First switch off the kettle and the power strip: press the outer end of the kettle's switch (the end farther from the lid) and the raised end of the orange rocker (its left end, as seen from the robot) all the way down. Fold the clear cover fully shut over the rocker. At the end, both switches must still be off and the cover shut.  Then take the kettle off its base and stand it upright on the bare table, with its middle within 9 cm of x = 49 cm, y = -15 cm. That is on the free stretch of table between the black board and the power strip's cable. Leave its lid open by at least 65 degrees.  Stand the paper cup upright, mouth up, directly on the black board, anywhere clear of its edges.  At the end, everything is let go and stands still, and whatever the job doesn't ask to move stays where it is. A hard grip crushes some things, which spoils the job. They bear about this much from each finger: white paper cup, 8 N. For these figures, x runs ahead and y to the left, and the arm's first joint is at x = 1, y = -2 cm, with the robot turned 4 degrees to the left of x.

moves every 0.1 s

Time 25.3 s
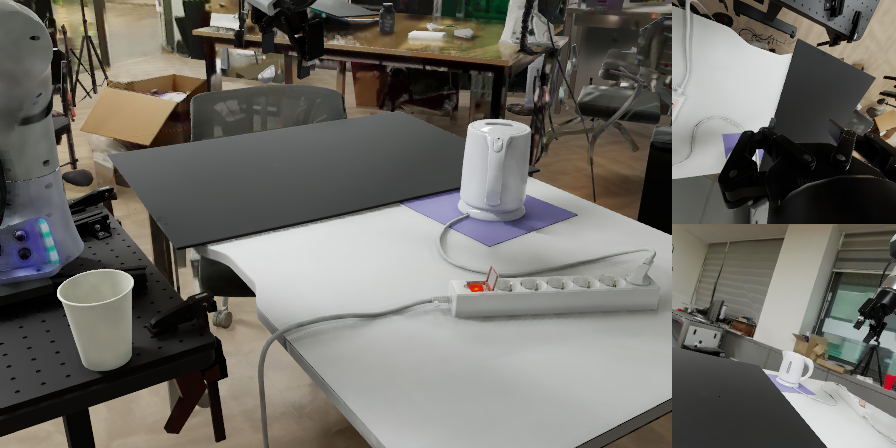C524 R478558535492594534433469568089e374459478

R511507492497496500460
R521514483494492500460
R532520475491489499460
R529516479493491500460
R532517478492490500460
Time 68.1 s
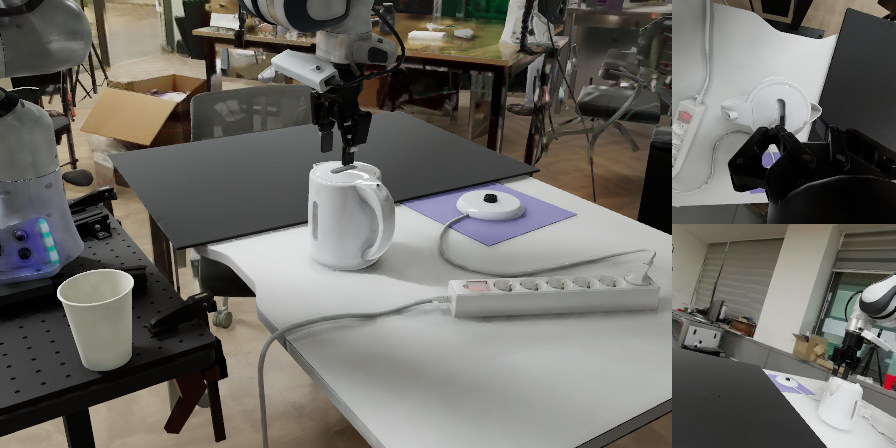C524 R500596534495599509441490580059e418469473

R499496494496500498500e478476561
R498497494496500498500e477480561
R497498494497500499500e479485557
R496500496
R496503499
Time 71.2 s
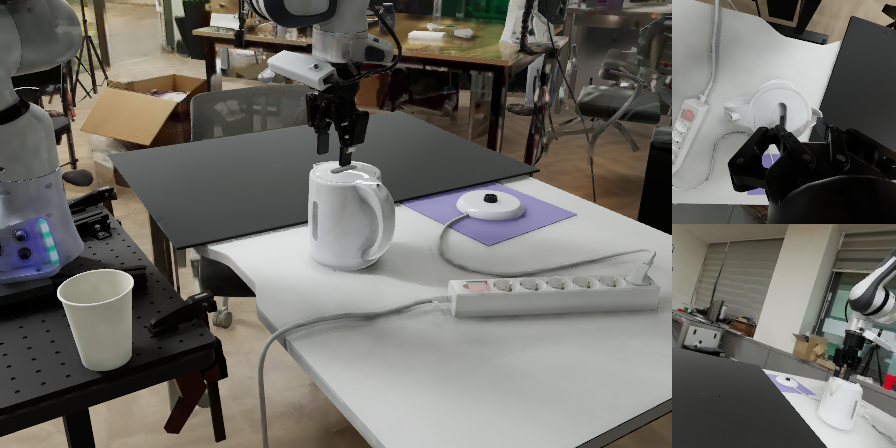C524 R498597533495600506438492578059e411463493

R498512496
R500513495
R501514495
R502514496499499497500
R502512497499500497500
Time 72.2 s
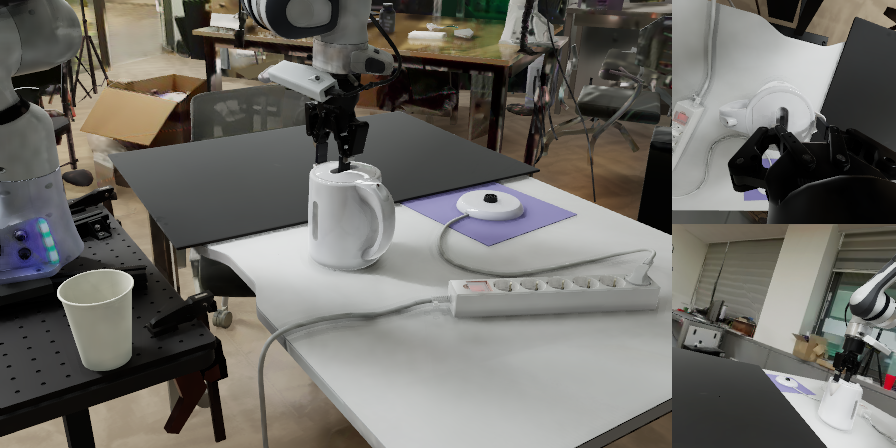C524 R498601532494600506437492577059e414464491

R501505499499501497500
R500505498
R499504498
R498504498
R498504497
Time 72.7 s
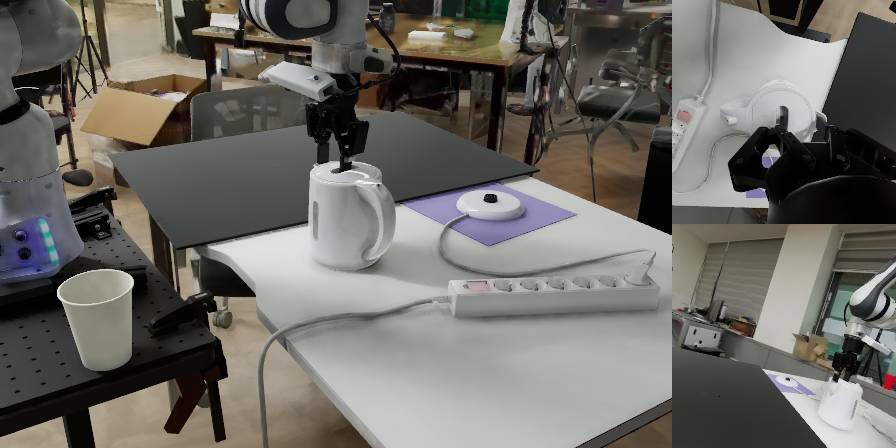C524 R498601532496600505437493578059e414464491

R499503499500500500460
R500502500500500500460
R499502501500500500460
R497505500500500501460
R496506500501500502460
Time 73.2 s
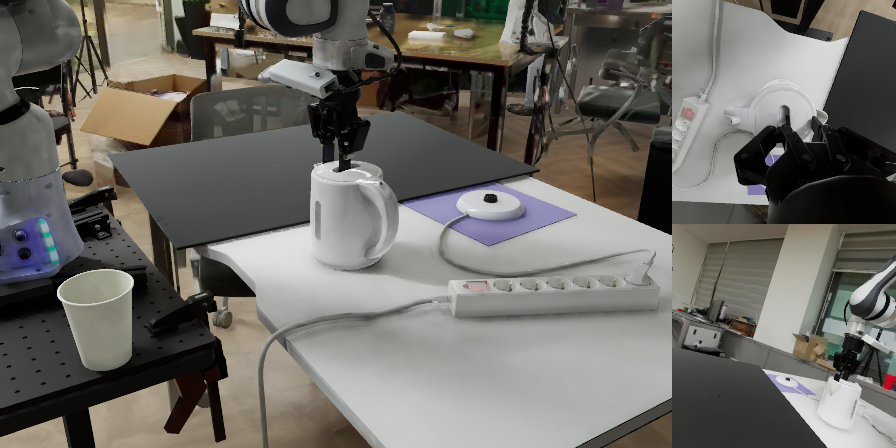C524 R499600532497600505437495578042e413464491

R496506500501500502460
R496506500501500502460
R496506500
R496506500
R496506500
R496506500
R496506500
R496506500
R496506500
R498498500506500506490
R501490499512500510490
R502485499518500514490
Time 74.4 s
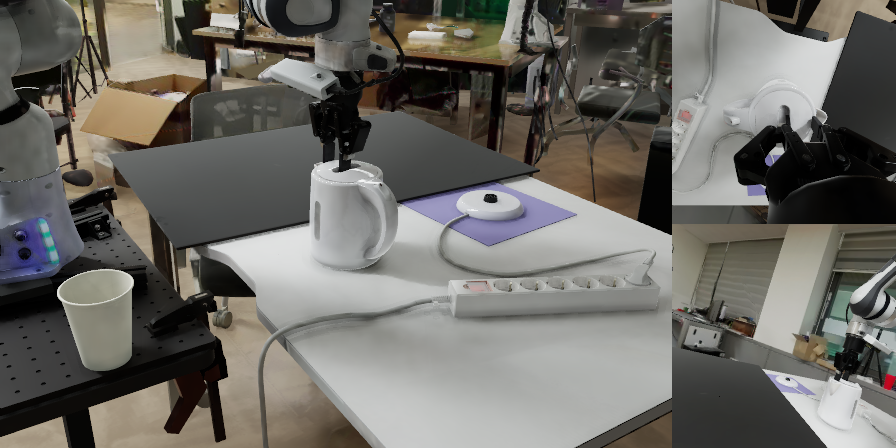C524 R500599532494599509438489578042e414464490

R502481499522499517490
R503480498524498519490
R503479499525498519490
R504479501526498519490
R505479502527498519490
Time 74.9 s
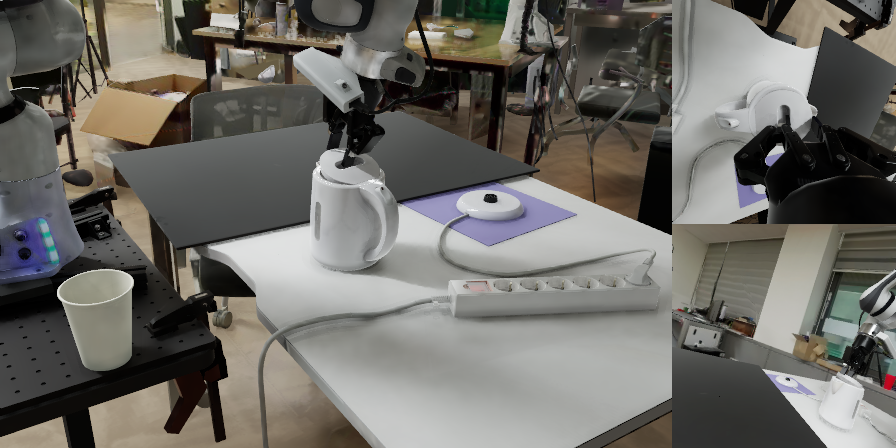C524 R501593528475591532444459573042e420468481

R505480502527498519490
R506481501528499519490
R507482499528499519490
R508483496528499519490
R510484494528499518490
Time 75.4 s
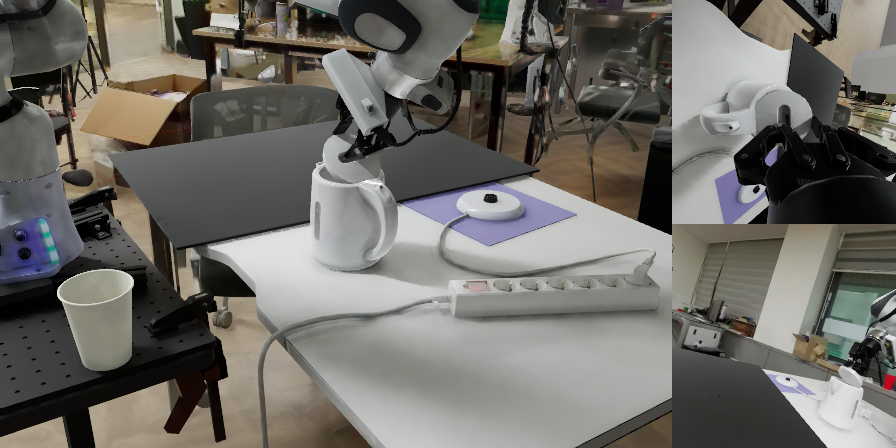C524 R503587527456572554457431558042e430479468

R511486492528499518490
R512487490528499518490
R513489488528500518490
R511493491521500513490
R511495490519500512490
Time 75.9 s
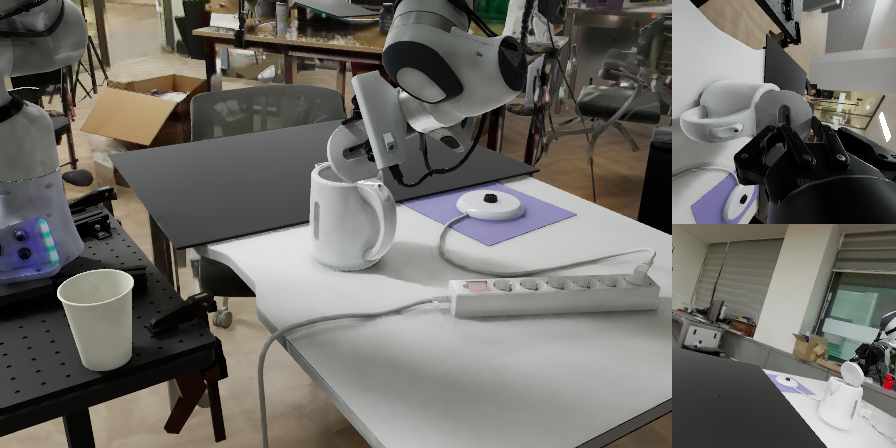C524 R505583524444547569473412538042e439494457

R511497491517500510490
R511498491516500510490
R510499493513500507490
R510500493512500507490
R510501493512500508490
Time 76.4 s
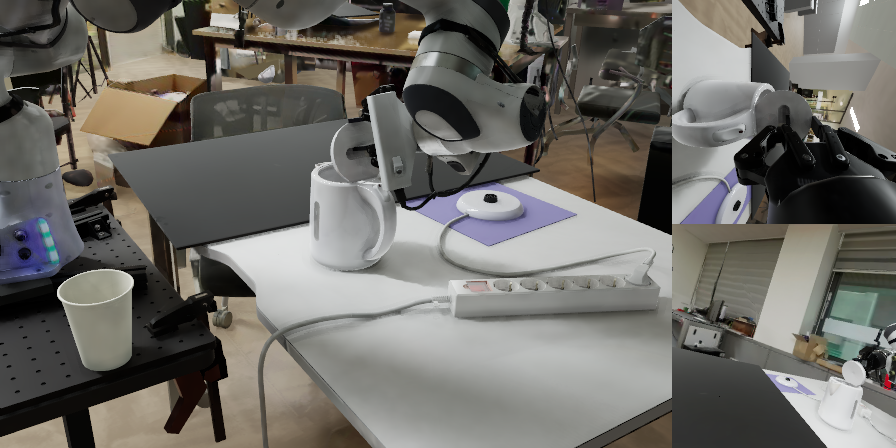C524 R507581521440528575484404523042e444507453

R511501492513500508490
R510501493512500508490
R509502495509501506490
R508503497506501504490
R506504498503501502490
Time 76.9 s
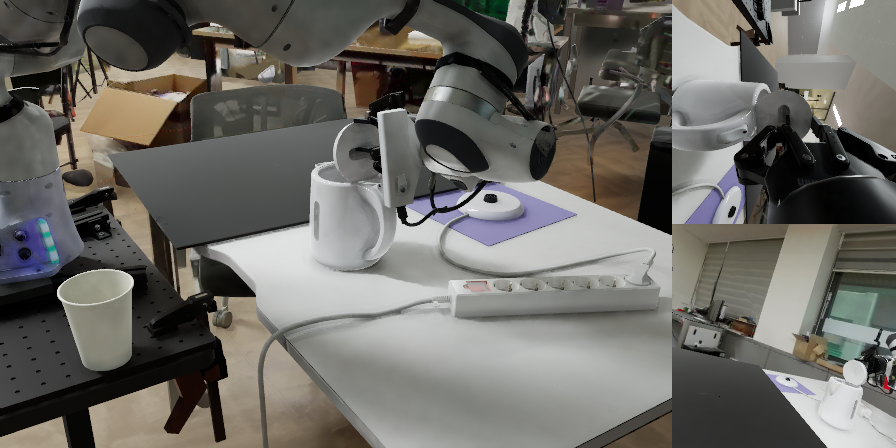C524 R508580520438515577491401513042e447516451

R506504499
R505504500
R505504500
R505504500
R505504500
R502503500501500500514
R500502500500500500514
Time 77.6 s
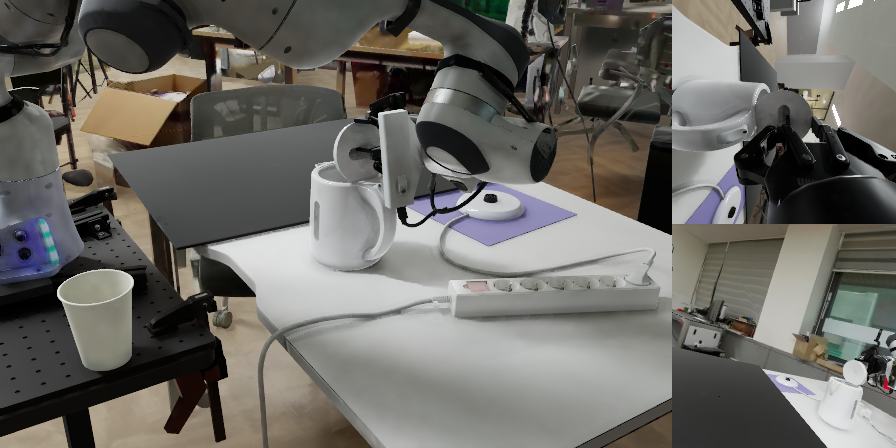C524 R509581519438515577492401512045e447517451

R500502500500500500514
R500500501501500500508
R506502493
R511501486
R518500478
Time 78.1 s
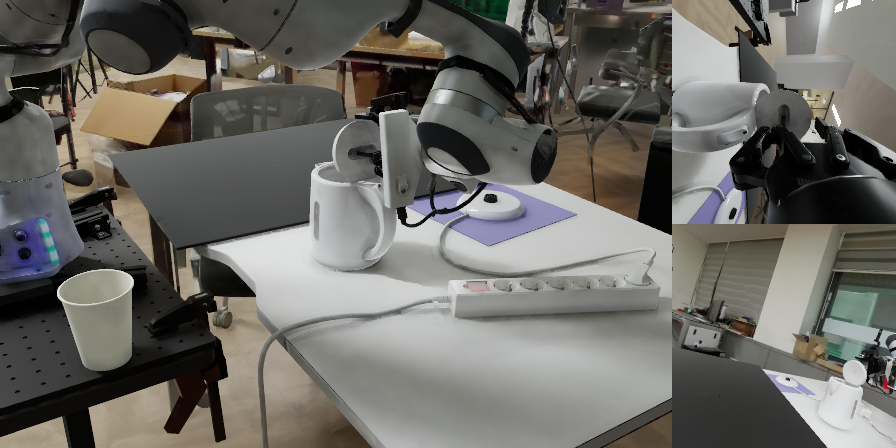C524 R509581519438515577493401513055e448518452

R523498471
R522494464500499499533
R521491459500498500533
R506492458493495501530
R493494459487492502521
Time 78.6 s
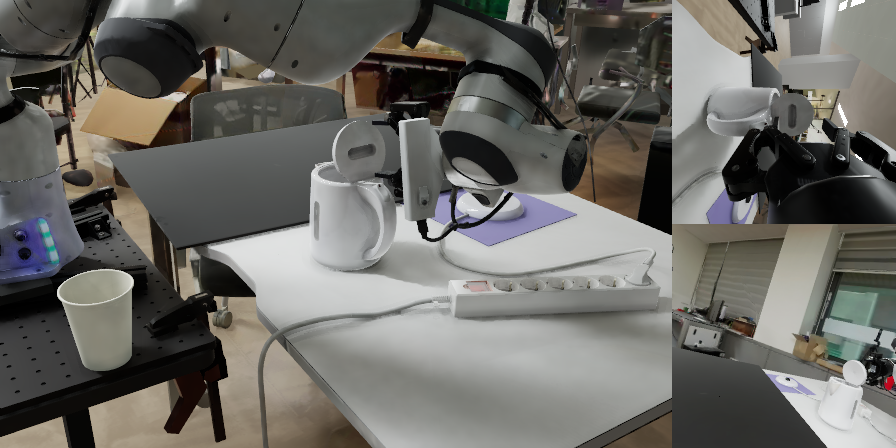C524 R514583507437520575493402520082e450523453

R479496461482489502511
R471495463479488502500
R465493463478487502500
R461491463477487502500
R457491463476487503500
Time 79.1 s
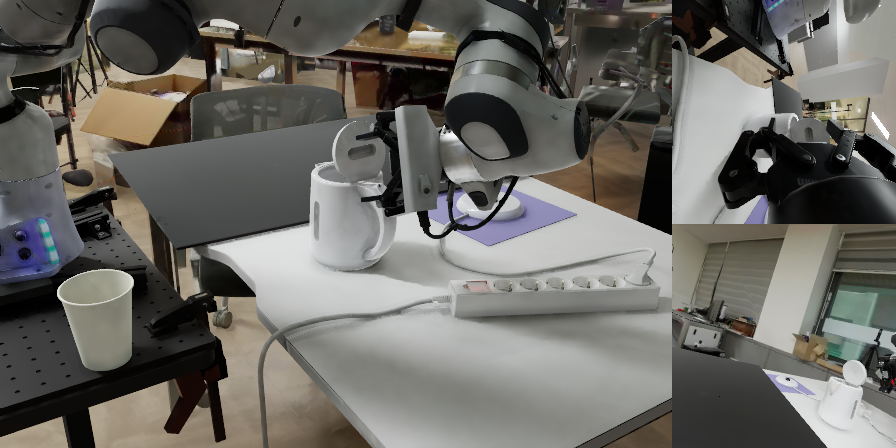C524 R506588493427537558491411545089e449517455

R454492463476487503500
R453493465476487504500
R453495466476487503500
R454497468476488503500
R454498469476488502500
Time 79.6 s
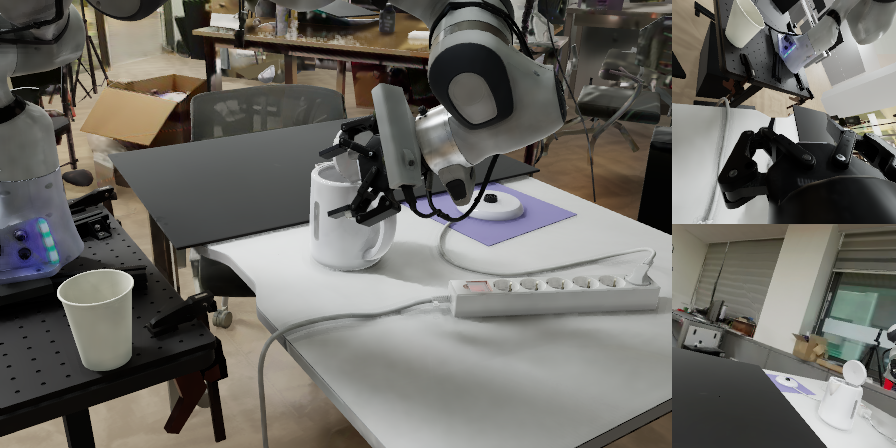C524 R492590480418547532485428568089e445504457

R454499470476488502500
R453499471476488502500
R452500472477489502500
R452501472478490502500
R457500477483492501500
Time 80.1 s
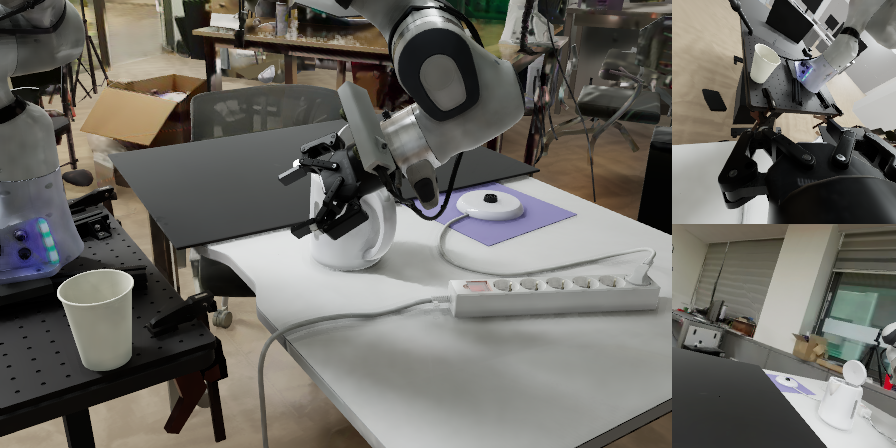C524 R478594468414551505476451584089e440493461

R457501477483492501500
R456502477483492501500
R459501479485492501500
R458502480484492501500
R457503480483492501500
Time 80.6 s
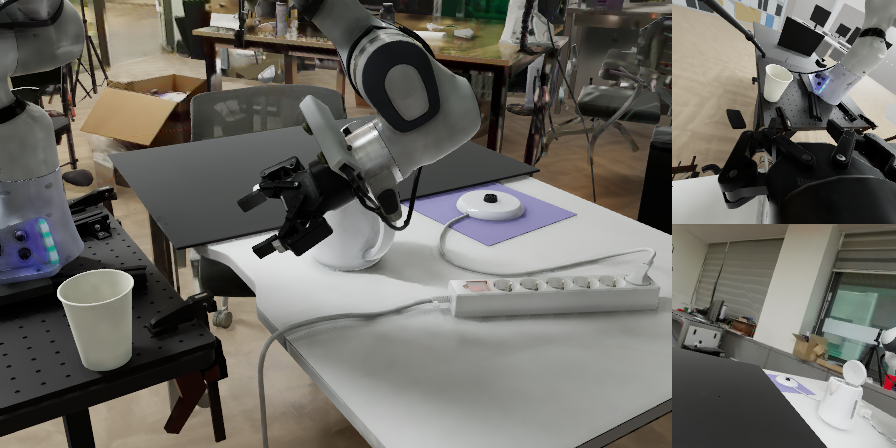C524 R465599459413548487469468589089e437487464

R461502482484492501500
R459503482484492501500
R461503482484492501500
R463503483485493501500
R473499489490495501500
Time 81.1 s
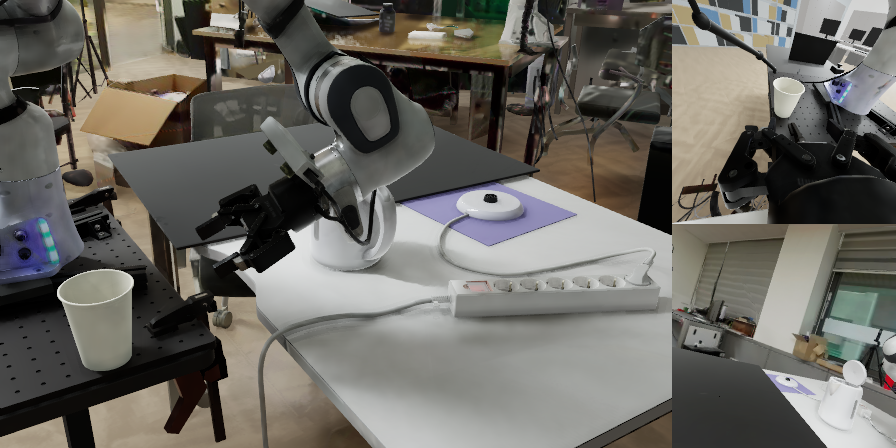C524 R454603452414542470461485591089e435484466

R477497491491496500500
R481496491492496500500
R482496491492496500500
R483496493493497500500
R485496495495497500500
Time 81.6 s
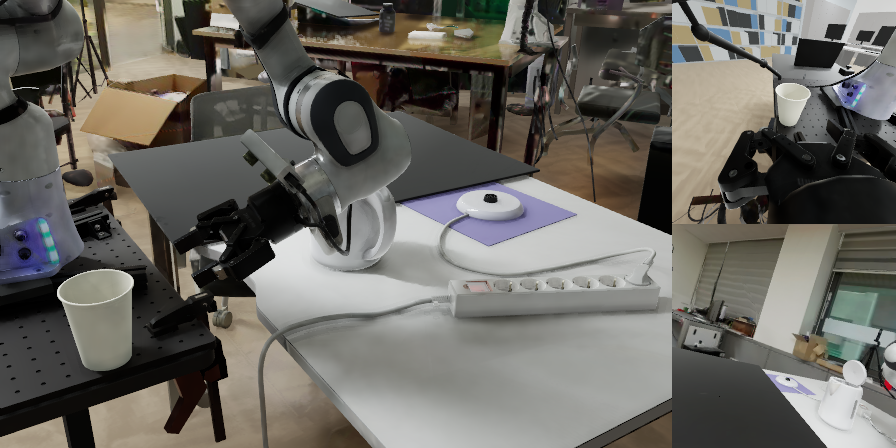C524 R447606448416537461456494590089e435484467

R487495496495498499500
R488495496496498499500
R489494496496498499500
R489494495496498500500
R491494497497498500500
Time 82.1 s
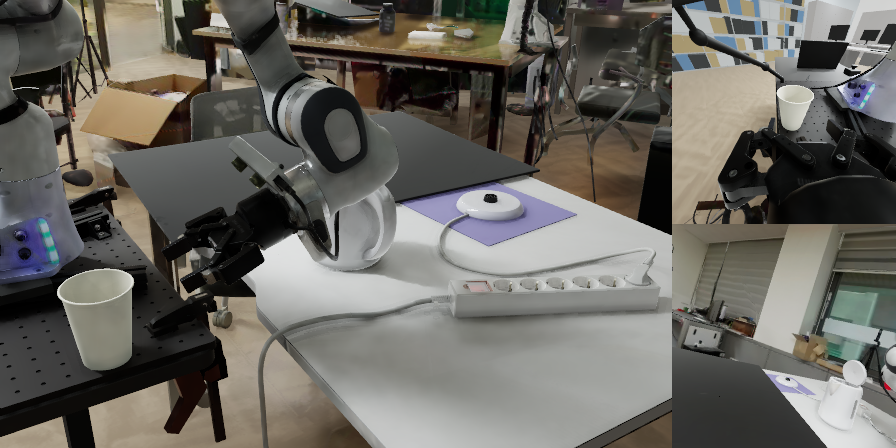C524 R443607446416535457454499589089e435484467

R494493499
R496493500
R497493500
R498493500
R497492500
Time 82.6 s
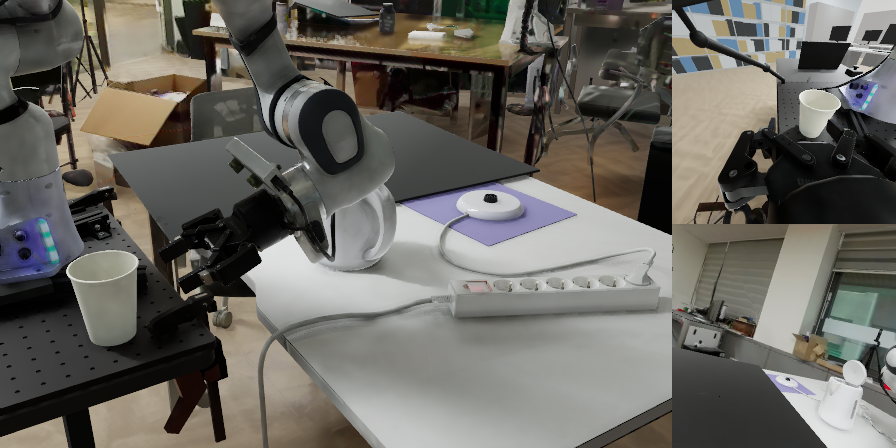C524 R442607445417534456453500588089e435483467

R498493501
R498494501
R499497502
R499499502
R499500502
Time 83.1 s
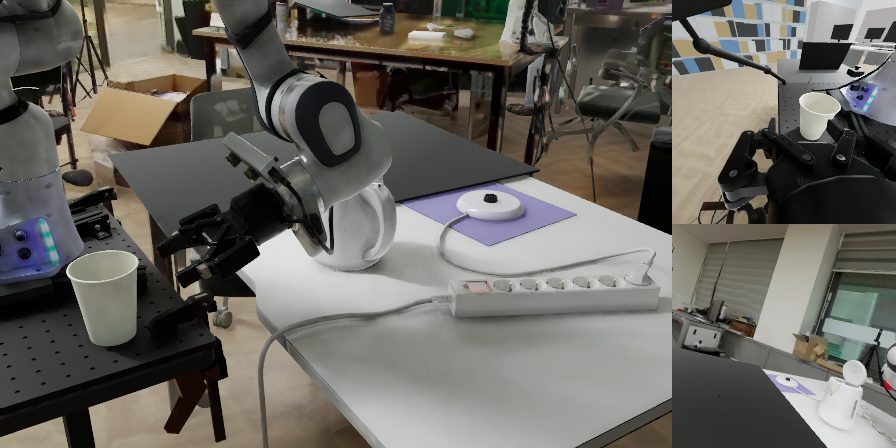C524 R442605445418534455452501588089e433482468

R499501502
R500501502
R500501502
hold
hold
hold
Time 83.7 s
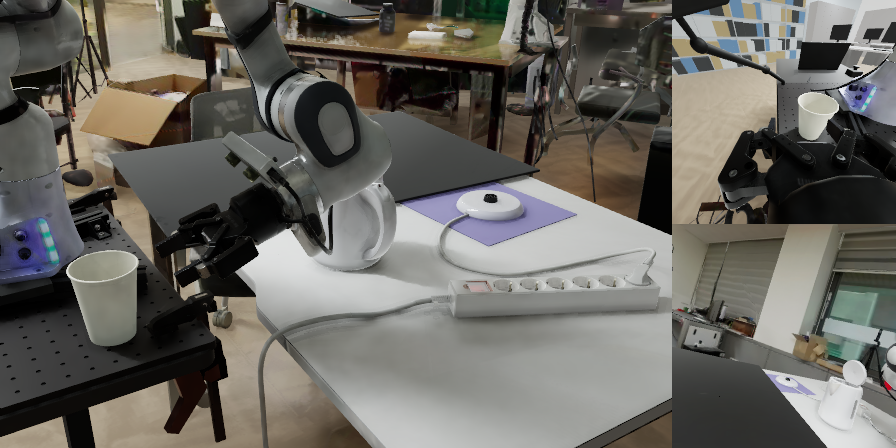C524 R442605446417534456453500588089e433482468

hold
hold
R501501507500505500500
R501501514500509500500
R502501516500511500500
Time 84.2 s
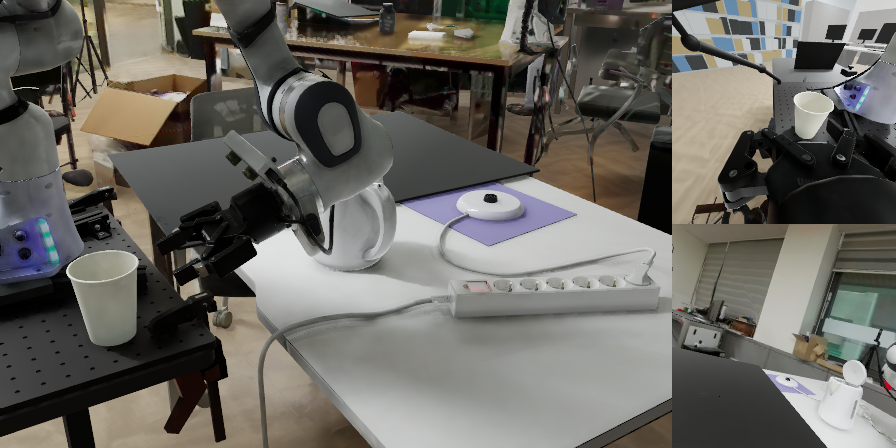C524 R441605448415535460457499590089e433482468

R503500512499509500500
R503500510498508501500
R502500510497508501500
R501500511497508502500
R501500511497508502500
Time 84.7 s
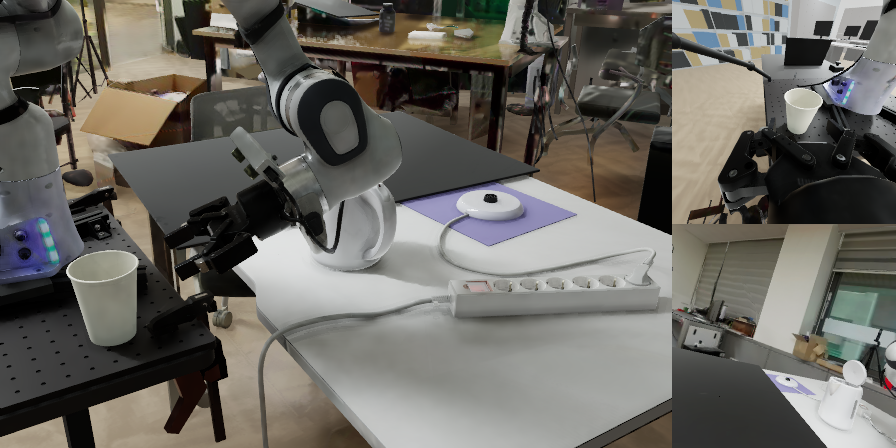C524 R442605452413537469465498594089e433482468

R500500511496508502500
R500500510496508502500
R500499507496506503500
R501499504497504503500
R501499502497503503500
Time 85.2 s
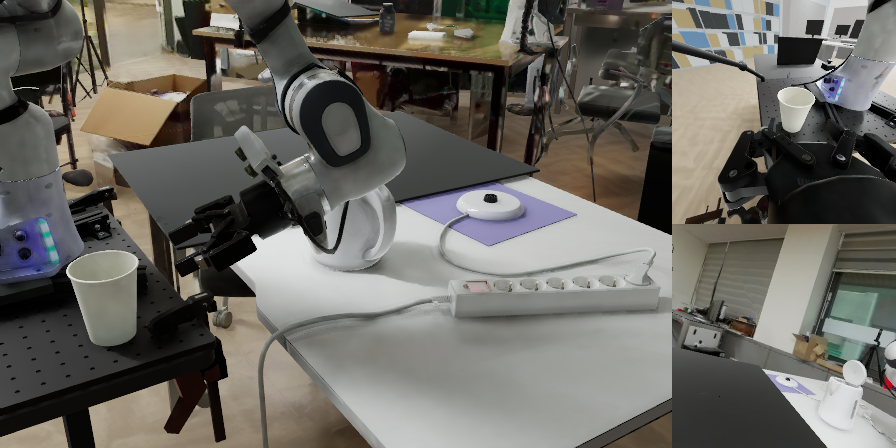C524 R442605455411537474471498596089e434482468

R500499501497503503500
R500499501497502503500
R500499501497502503500
R500500501497502502500
hold
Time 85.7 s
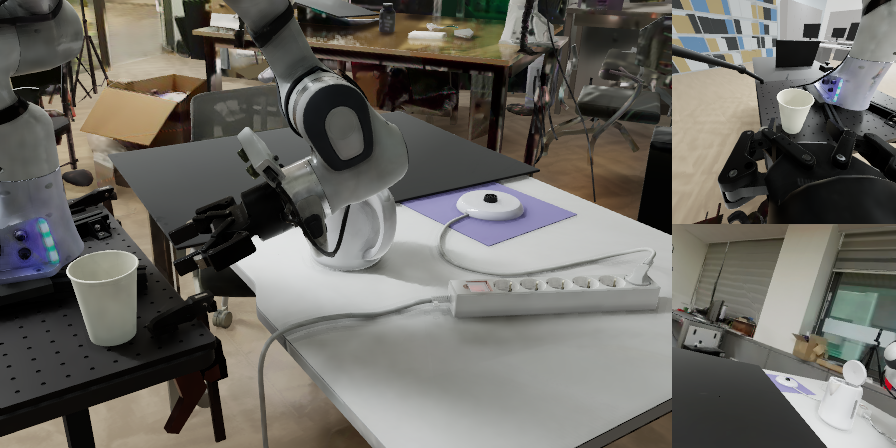C524 R442605455410535474473500596089e435484467

hold
hold
hold
hold
hold
hold
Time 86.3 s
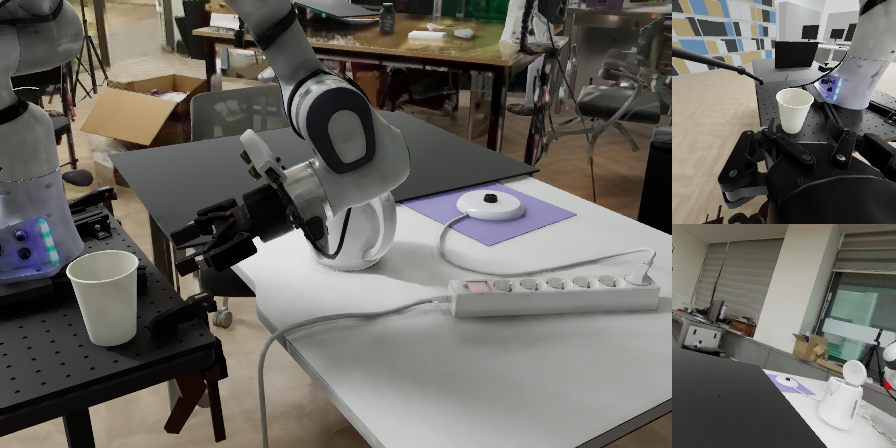C524 R442605455410534475473500596089e436485467

hold
hold
hold
hold
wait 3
R486504496499500501500
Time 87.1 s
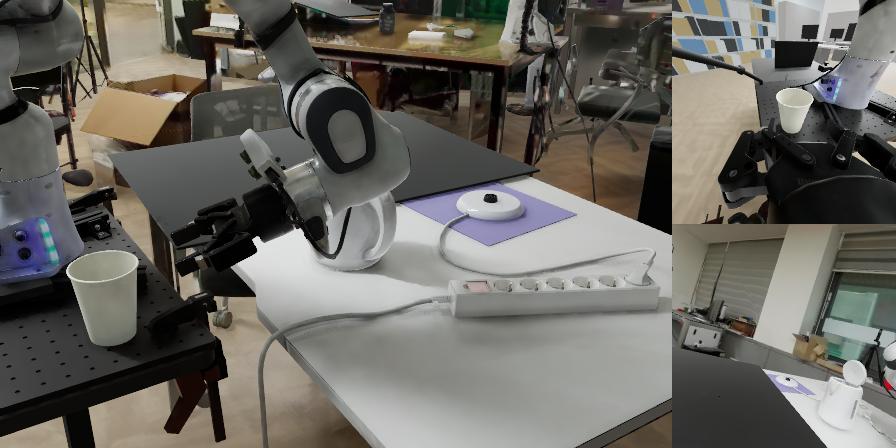C524 R442605455409534475473500596089e435485466

R473508492497501502500
R463512489497501502500
R460515486
R471514487
R474512488
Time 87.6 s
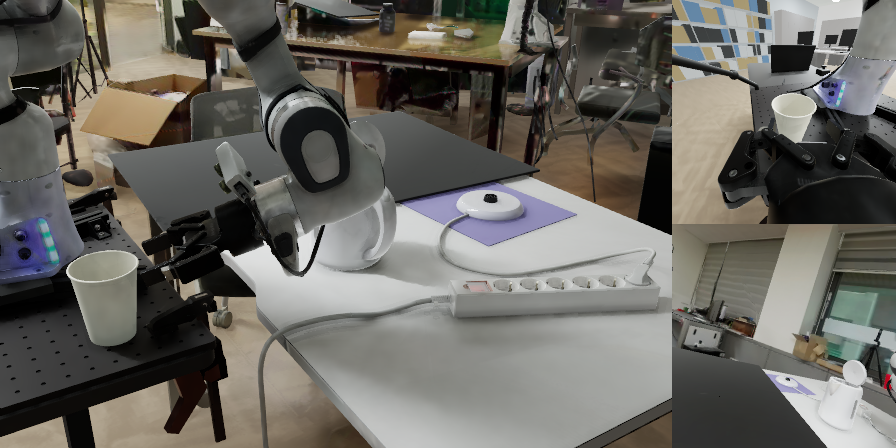C524 R431608453407530477476501597089e434485464

R478511489499498498500
R479510489499498498500
R484508490499498497500
R486507490499498497500
R487507490499497497500
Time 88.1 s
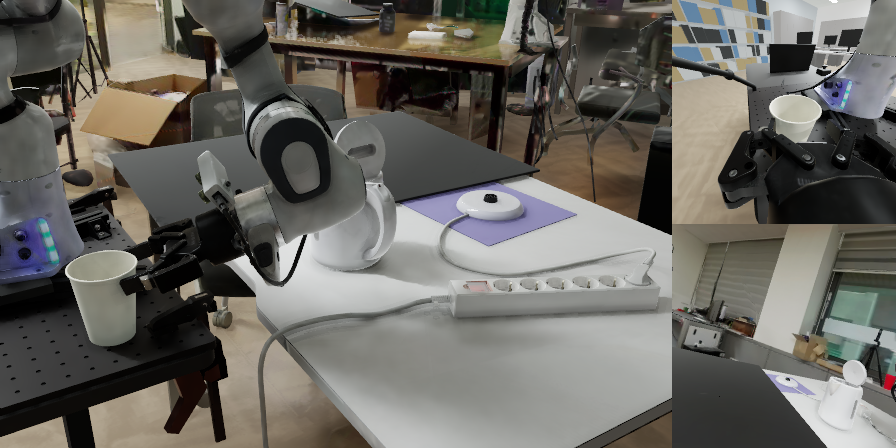C524 R425610452407530477477501597089e433484462

R488506490500497497500
R488506490500497497500
R488506490500498497500
R489507490500498497500
R489507490499498497500
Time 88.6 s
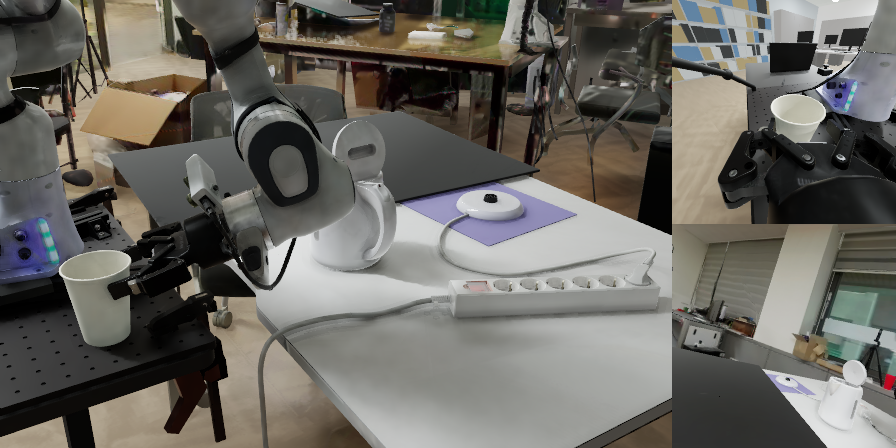C524 R421611451407530477477501597089e432483462

R492506491499498498500
R494505492499498498500
R497504493500497497500
R498504493500497497500
R499504493500497497500
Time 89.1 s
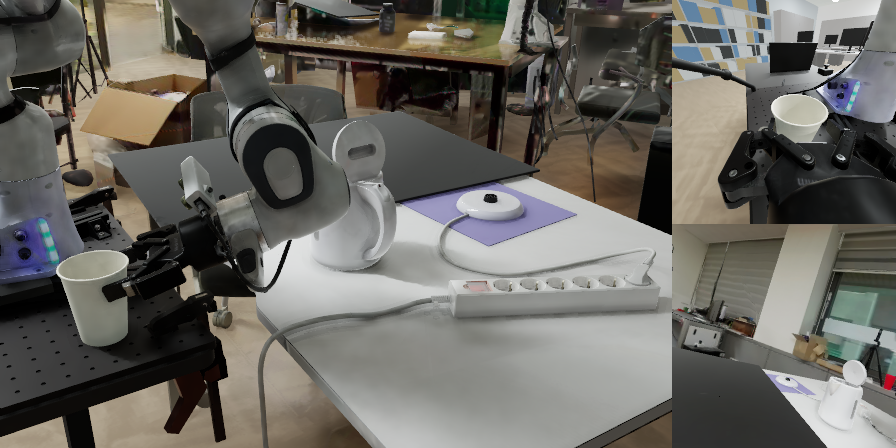C524 R420612450407530477476502597089e432483462

R499504493500498498500
R498502494
R499501496
R500500498
hold
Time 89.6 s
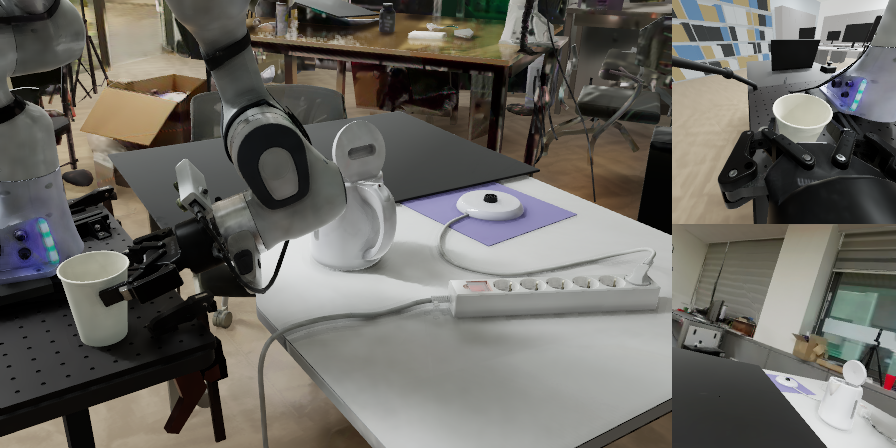C524 R419613449408532476476503597089e431483462

hold
hold
hold
hold
hold
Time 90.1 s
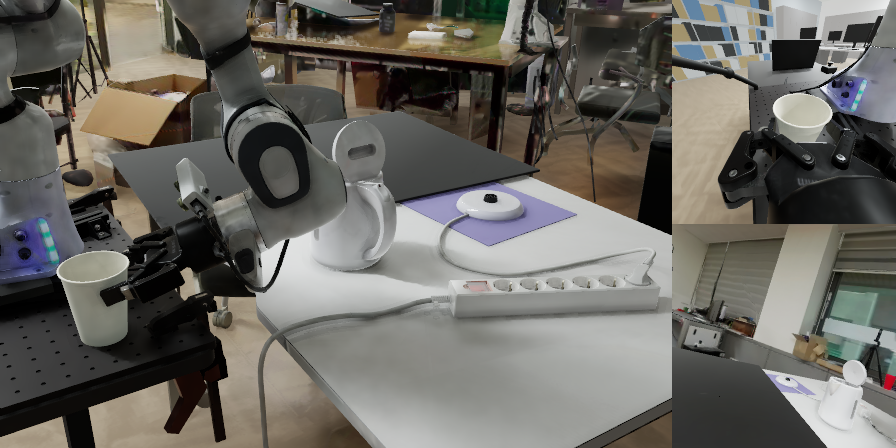C524 R419613449408532475475502597089e431482462

hold
hold
R498501499501499499500
R495502498502498498500
R495502498
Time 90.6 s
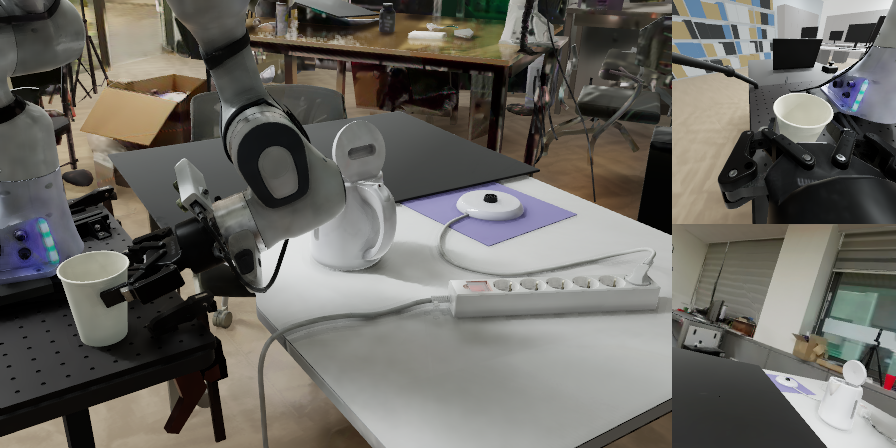C524 R419613448409532475474501596089e431482463

R492502498502498498500
R491502497502498498500
R492502498
R494501498
R496500499
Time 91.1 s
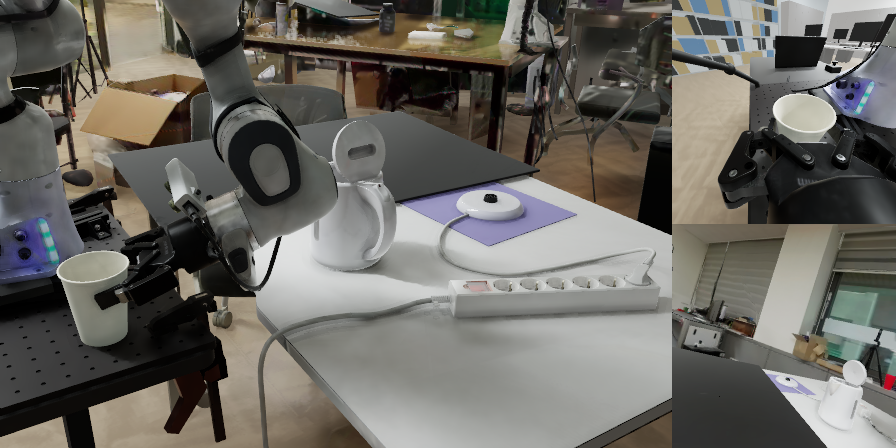C524 R417614448410534473471500596089e430481463

R498500499
R498501499
R498501499
R498501499
hold
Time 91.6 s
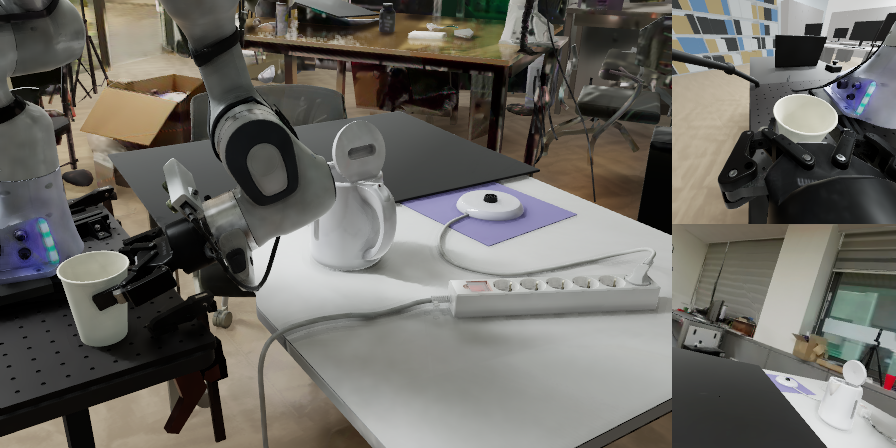C524 R417614447410534473472500596089e429481463

hold
hold
R501500502
hold
hold
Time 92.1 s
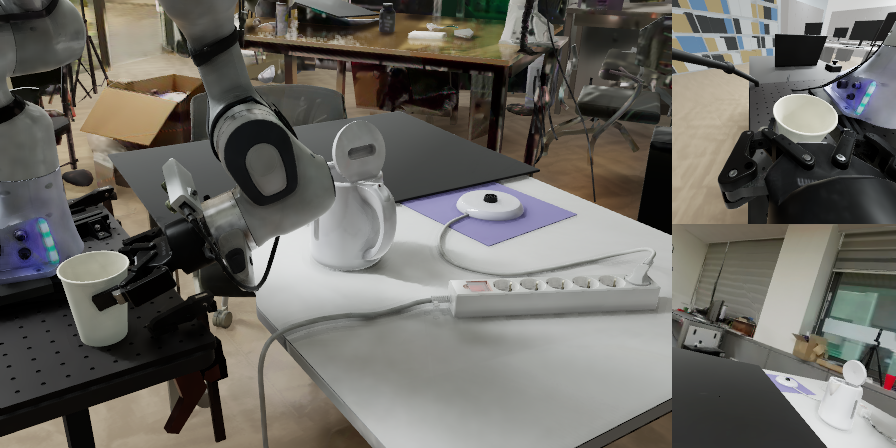C524 R417614448410535474472499596089e429480463

hold
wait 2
R500499499500500500494
R500499500500500500494
hold
hold
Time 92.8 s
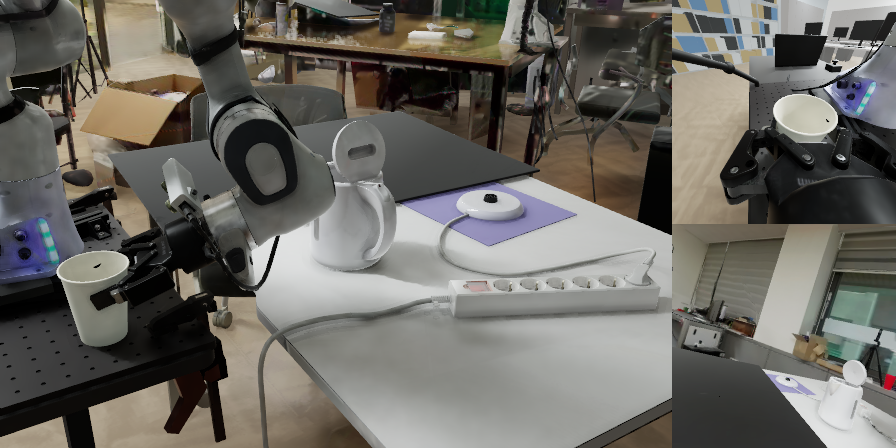C524 R417614448410535474472499596083e429480463

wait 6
R500494500
R500487500
R500481500
R500476501
R501468503
R503462506
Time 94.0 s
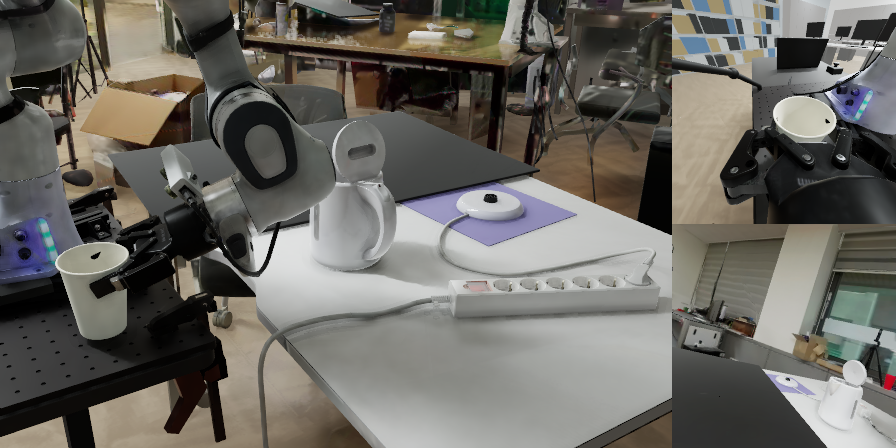C524 R417608447411535472470500595083e425476466

R505457508
R506454509
R504465508
R501478507
R499489506
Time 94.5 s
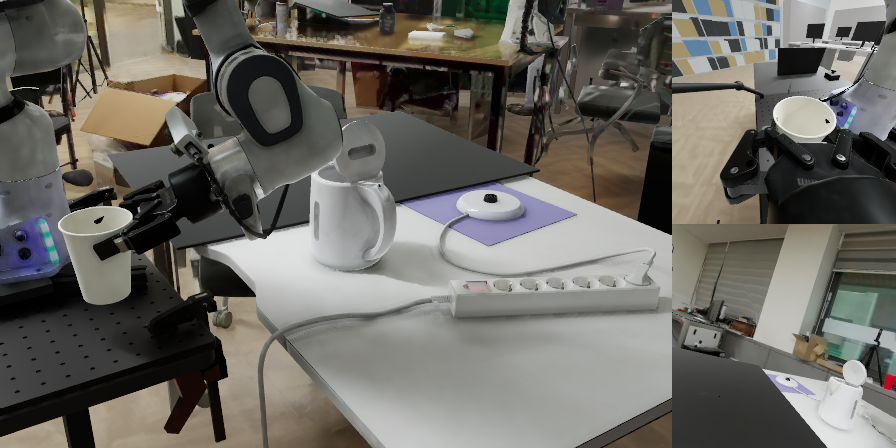C524 R420596448411536471470501595083e418469472

R498495506501502502500
R498497506502502502500
R499498506502502502500
R500498504
R501499502
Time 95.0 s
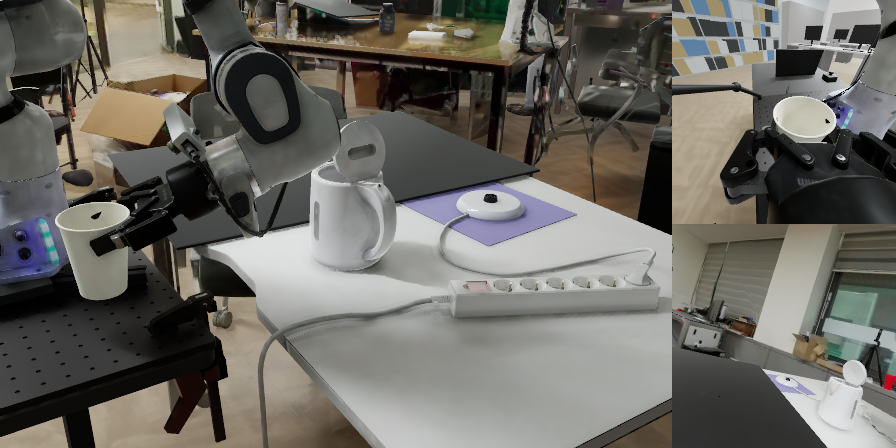C524 R419595449410535473471499596083e418469473

R502499501
R503500500
R503500500
R503500500
R503500500
R502501500
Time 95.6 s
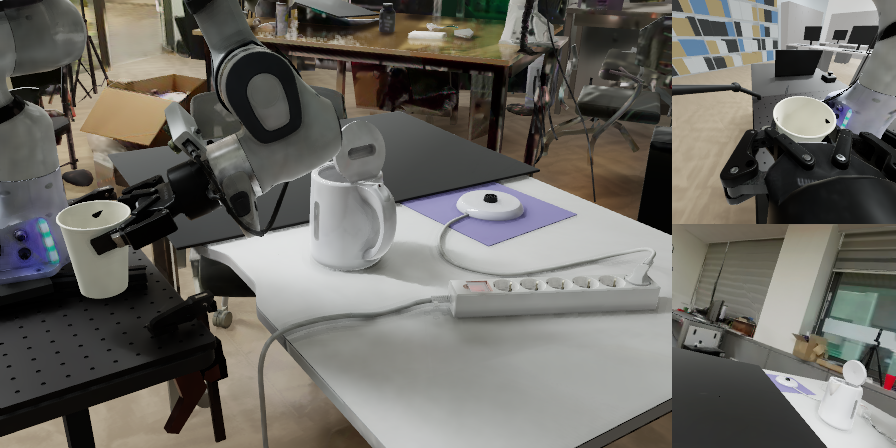C524 R419595449410535474472499596083e418469473

hold
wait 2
R511487504500492500500
R522473508499484500500
R531460511499476499500
R535451511499472498500
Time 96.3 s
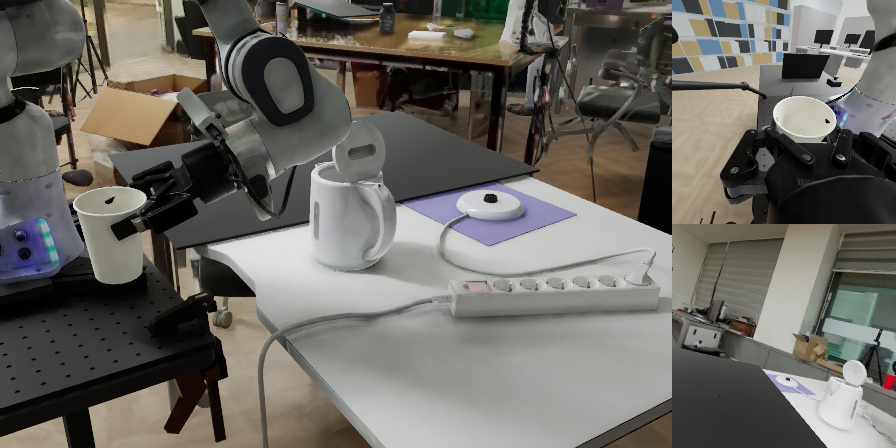C524 R424591452412534466463497593083e418468476

R533450515498470498500
R530452517498470497500
R522462523498472498500
R516471527498474498500
R511478529498477498500
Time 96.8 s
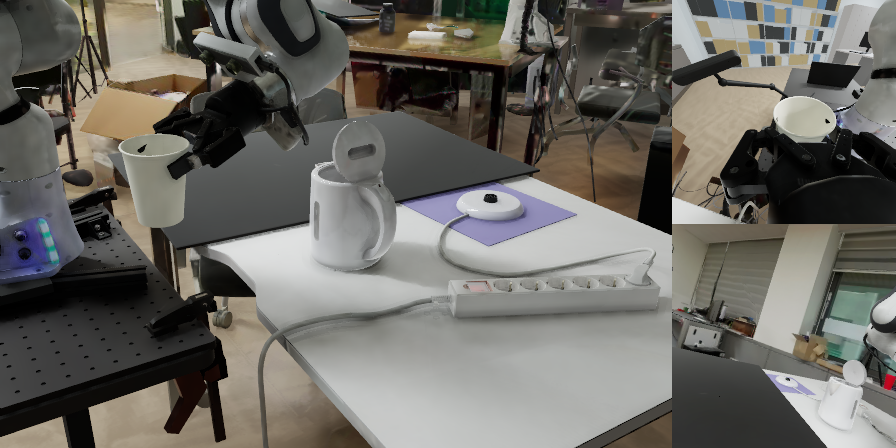C524 R438576465432535436431498572083e408462493

R507485532498481499500
R505489535499483499500
R505492538499484499500
R503494528499488499500
R504495529499489498500
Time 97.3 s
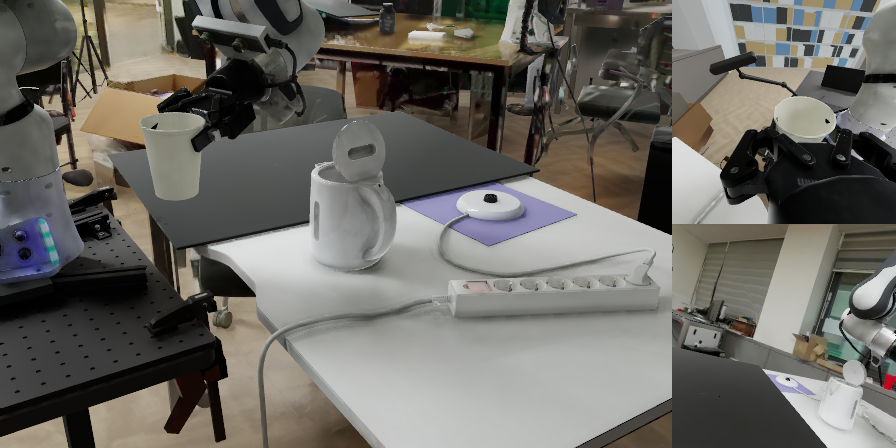C524 R440573479446535424418498557083e404461499

R506496532499489498500
R508496538499488498500
R507497533499490498500
R507500536499490497500
R506502538499490497500
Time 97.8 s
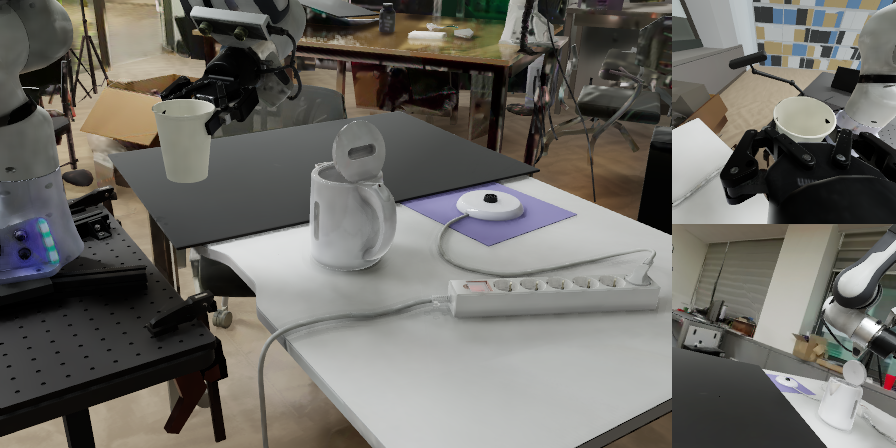C524 R442571493460535416409497542083e404461503

R507504543499489497500
R506504536499491498500
R505506537499491498500
R506508539499491497500
R507509543499489497500
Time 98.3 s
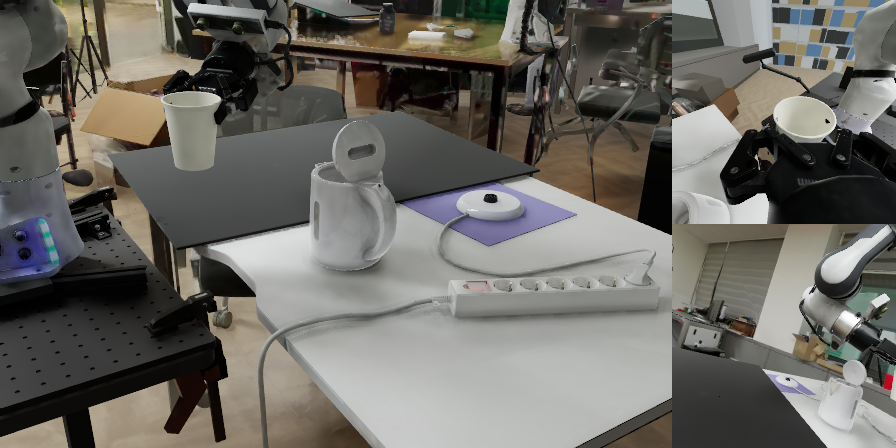C524 R442572509471536411405497530083e410464505

R507508535498491497500
R507510536498490497500
R507512538499490497500
R507514542499489497500
R506512535499491497500
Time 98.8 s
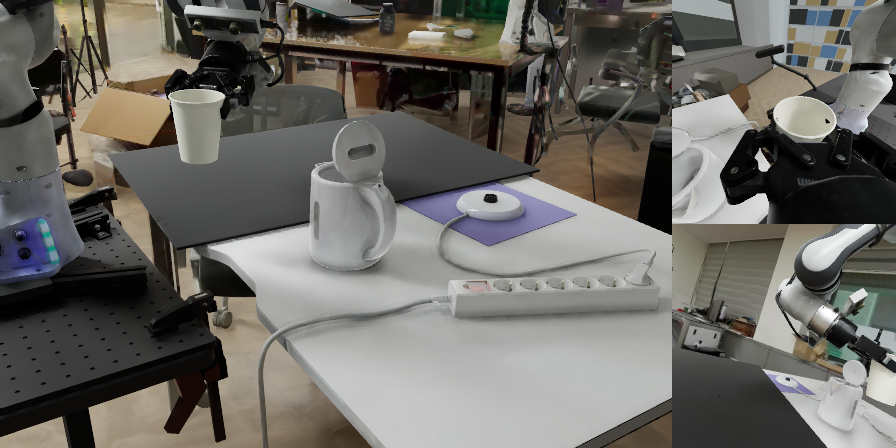C524 R442575523483535408401496517083e419469510

R505514536499491496500
R504516538499490496500
R503518543499489496500
R503516535499491496500
R503517537499491496500
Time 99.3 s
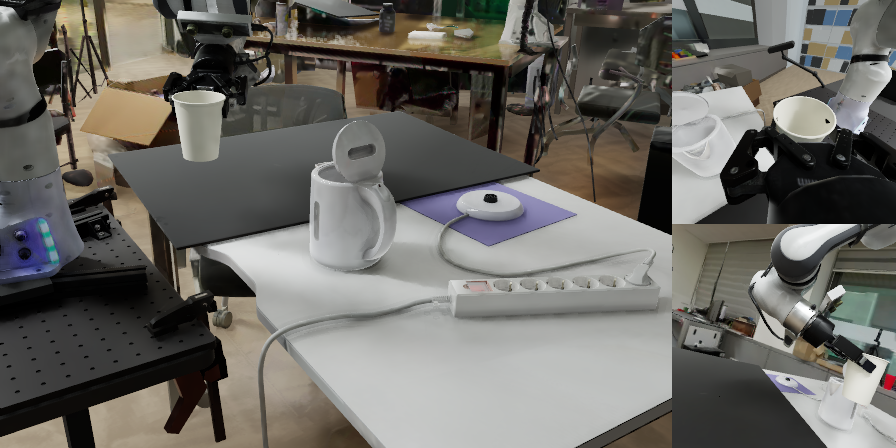C524 R440579538495536407400497504083e426476517

R504518538499491496500
R504519542500490496500
R504517535500492496500
R503519536499491496500
R503521537499490496500
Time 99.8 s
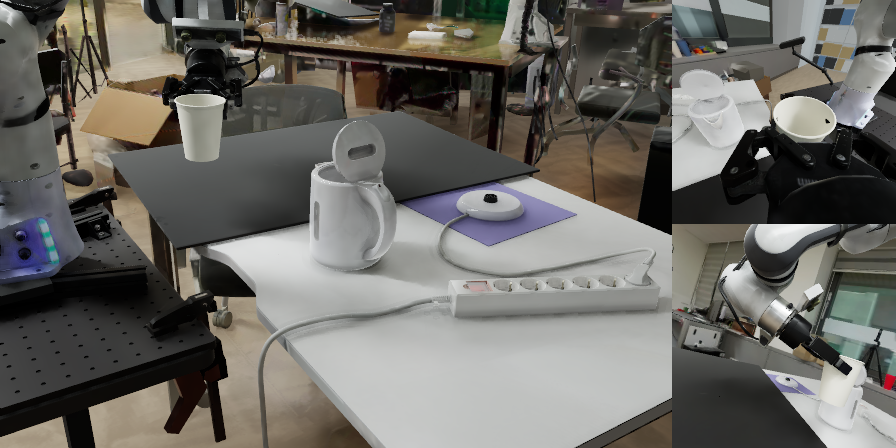C524 R438584551507536407400497491083e430484527

R503523542500489496500
R503520535500491496500
R503526532500493496500
R504531531500494496500
R505538532500495496500
